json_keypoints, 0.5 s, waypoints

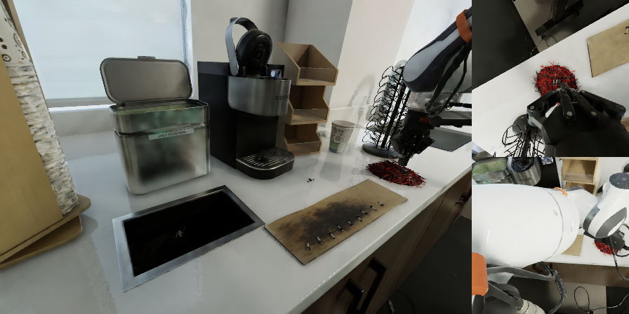R 446 -297 63, 0 0 -100, 49 87 0, 4. Camera 262 484 331, 74 -53 -42, -56 -83 4
{"arm": {"points": [445.8, -297.0, 182.9, 439.7, -307.9, 62.9, 451.5, -286.7, 62.9]}}

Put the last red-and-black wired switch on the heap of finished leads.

{"arm": {"points": [443.2, -296.8, 182.7, 438.5, -306.1, 62.7, 448.5, -288.2, 62.7]}}
